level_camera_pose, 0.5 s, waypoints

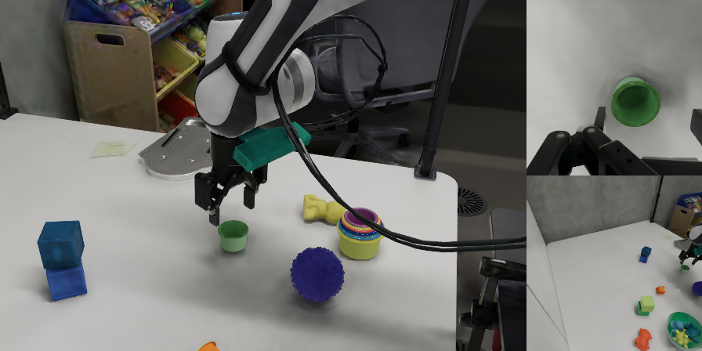R -54 571 805, -4 100 -2, -71 -4 -70, 78. Camera 646, 0 52 85, 100 0 0
R487643451496600498429496430078

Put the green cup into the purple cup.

R487646453500600500428500430079
